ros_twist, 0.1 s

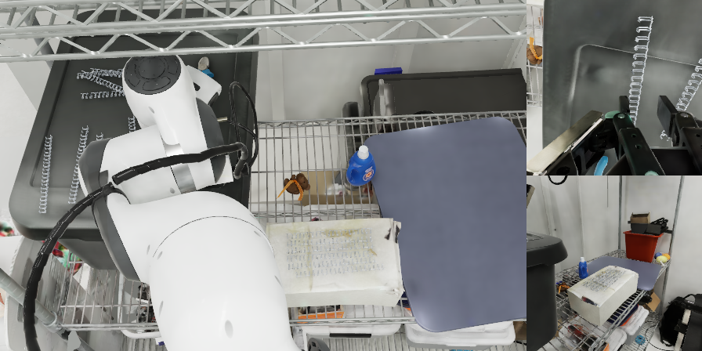R 702 201 334, 27 8 -96, -22 97 2, 32. Camera 149 -4 1150, 54 7 -84, 4 -100 -6

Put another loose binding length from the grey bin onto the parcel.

twist: {linear: {x: 0.004, y: -0.001, z: -0.032}, angular: {x: 0.00, y: 0.02, z: 0.02}}
gripper: {position: 0.032}
